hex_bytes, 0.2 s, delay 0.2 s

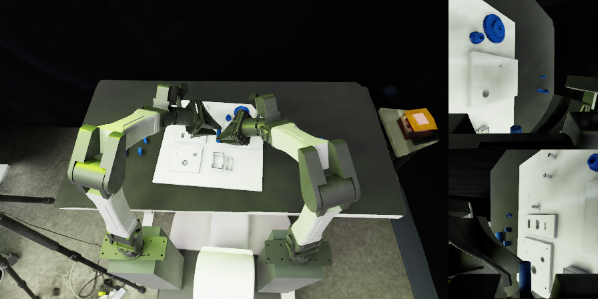R -21 753 500, -79 50 35, 53 85 -2, 11. L -36 744 531, 83 49 28, 51 -86 -2, 34. Camera 878, -1 85 52, 100 1 0

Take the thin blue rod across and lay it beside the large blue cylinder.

800800800800800800FFF8027FB8017F380A8058AE
